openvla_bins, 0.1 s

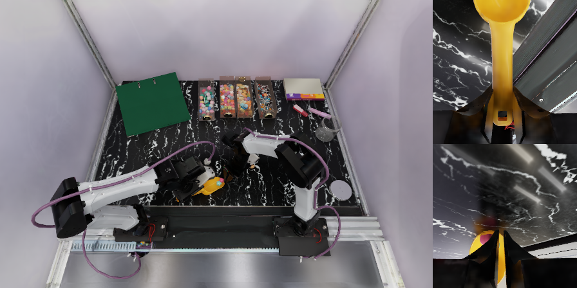R 49 152 1001, -15 63 76, 66 64 -39, 5. L -115 192 886, 23 35 91, 54 73 -42, 22. Camera 956, -1 -50 -86

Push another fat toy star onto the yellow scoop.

126 129 127 128 127 127 16 126 128 129 128 125 128 0
